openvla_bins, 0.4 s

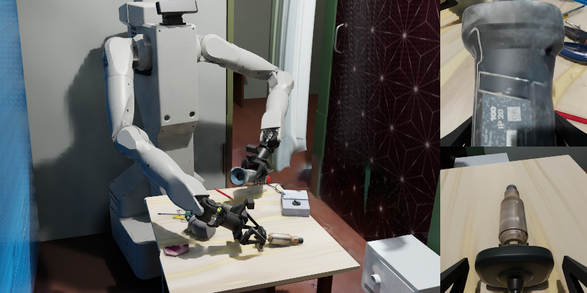R 135 303 1591, 87 42 25, 10 36 -93, 89. L 118 130 1909, -50 76 -42, -80 -21 56, 64. Camera 881, 0 -94 -34

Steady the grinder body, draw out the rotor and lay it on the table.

129 126 126 127 128 127 255 128 128 128 128 128 128 64
